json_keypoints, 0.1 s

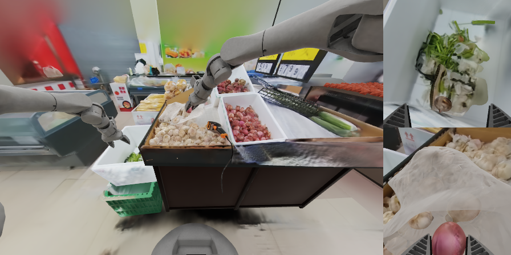R 702 36 201, 59 34 -73, 51 -86 0, 39. L 625 520 -38, 38 14 -91, 35 -94 0, 90. Base. Camera 46 24 474, 84 0 -54, 0 -100 0
{"right": {"points": [631.7, -5.3, 289.1, 687.2, 61.6, 201.2, 716.9, 10.7, 201.1]}, "left": {"points": [579.0, 502.7, 71.6, 644.3, 468.0, -37.9, 606.2, 571.4, -37.8]}, "base": [0.0, 0.0, 0.000]}

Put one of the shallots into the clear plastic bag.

{"right": {"points": [637.5, -2.8, 279.1, 693.8, 61.6, 190.7, 721.1, 15.0, 190.7]}, "left": {"points": [578.9, 502.7, 71.6, 644.7, 466.9, -37.8, 605.8, 572.5, -37.9]}, "base": [-0.1, 0.1, 0.000]}
